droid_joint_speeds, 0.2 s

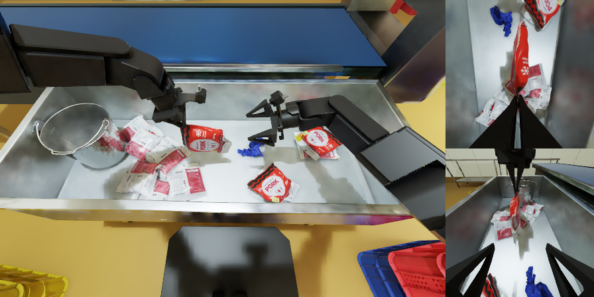R joints -36 28 41 -69 -33 67 10, 540 -57 258, 0 94 -35, 100 -1 -1, 88. L joints 84 -40 -111 91 71 -32 -49, 526 151 283, -3 -23 -97, -100 -3 4, 3. Torso joints 103. Base. Camera 217 25 682, 50 1 -87, 1 -100 -1

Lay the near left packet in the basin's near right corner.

[-0.02, 0.00, 0.00, 0.00, 0.00, 0.00, 0.00, 0.10, 0.00, 0.11, 0.01, -0.15, -0.04, -0.22, 0.07, 1.00, 0.000, 0.000, 0.000, 0.00]
